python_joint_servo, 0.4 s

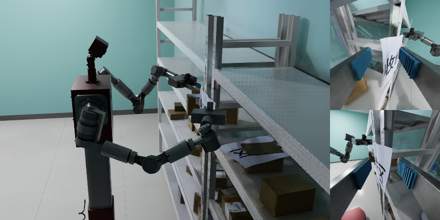R joints 165 -70 68 44 -74 76 -62, 527 -211 197, 32 94 -9, 95 -32 1, 50. L joints -131 -80 106 -108 -66 62 20, 524 130 204, 47 -88 -7, -88 -48 2, 50. Torso joints 375. Base. Head 0 34. Camera 129 -1743 768, 11 93 -34, 99 -12 0
right.servo_j([2.878, -1.215, 1.193, 0.776, -1.290, 1.325, -1.089])
right.gripper.move(0.050)
left.servo_j([-2.288, -1.393, 1.844, -1.879, -1.152, 1.089, 0.347])
left.gripper.move(0.050)
torso.move(0.375)
base.move(0.000, 0.000, 0.000)
head.move(0.000, 0.600)

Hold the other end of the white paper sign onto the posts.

right.servo_j([2.816, -1.101, 1.245, 0.904, -1.257, 1.387, -1.032])
left.servo_j([-2.218, -1.289, 1.740, -2.030, -1.244, 1.155, 0.302])
head.move(0.000, 0.598)
